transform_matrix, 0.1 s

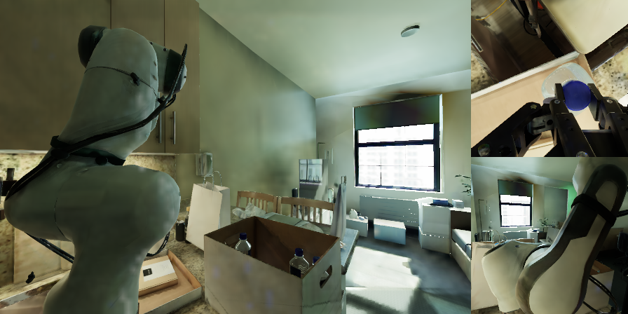R 185 343 186, -21 -29 -93, -80 61 -1, 30. Camera -105 -336 541, 80 59 1, 59 -80 -1
matrix: -0.568 -0.796 -0.210 0.185 -0.741 0.606 -0.289 0.343 0.357 -0.008 -0.934 0.186; gripper: 0.030

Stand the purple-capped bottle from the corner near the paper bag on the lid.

matrix: -0.573 -0.793 -0.209 0.183 -0.745 0.609 -0.272 0.348 0.343 -0.001 -0.939 0.177; gripper: 0.000
